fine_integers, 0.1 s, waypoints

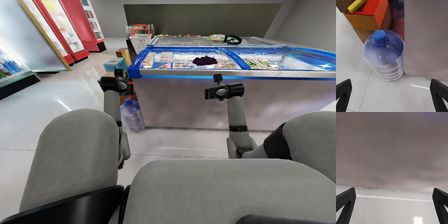R 610 -248 -96, 80 -8 -60, 0 -99 13, 89. L 603 348 -64, 77 21 -60, 17 -98 -12, 89. Base. Camera 65 61 276, 70 0 -71, -1 -100 0
61013,-24807,-9620,27114,857,13475,8930,60252,34768,-6448,-26565,-1521,-13010,8915,0,0,0

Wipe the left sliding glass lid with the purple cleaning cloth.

62024,-22812,1380,27356,438,14495,8930,61263,36763,6552,-26467,-2852,-13818,8915,0,0,0
